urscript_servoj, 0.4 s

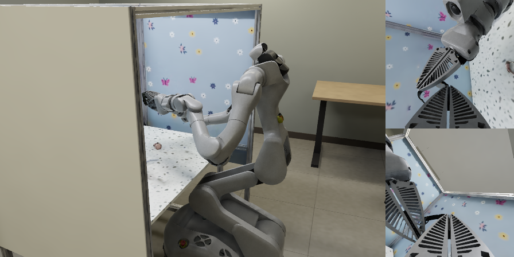R joints -50 -13 -16 -60 1 65 28, 594 10 350, 42 74 53, 43 -67 60, 2. L joints 67 47 22 -146 43 28 -40, 567 25 294, 82 -51 -25, -30 -1 -95, 1. Camera -299 1606 812, 34 -87 -34, -93 -37 0
servoj([-0.8721, -0.2283, -0.2860, -1.0393, 0.0252, 1.1376, 0.4961]) # right
rq_move(251) # right
servoj([1.1686, 0.8179, 0.3834, -2.5397, 0.7507, 0.4913, -0.6919]) # left
rq_move(253) # left

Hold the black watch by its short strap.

servoj([-0.8724, -0.1450, -0.3566, -0.9341, 0.2773, 1.1702, 0.5593]) # right
rq_move(255) # right
servoj([1.1708, 0.6960, 0.5725, -2.5815, 1.0118, 0.7146, -0.6919]) # left
rq_move(255) # left
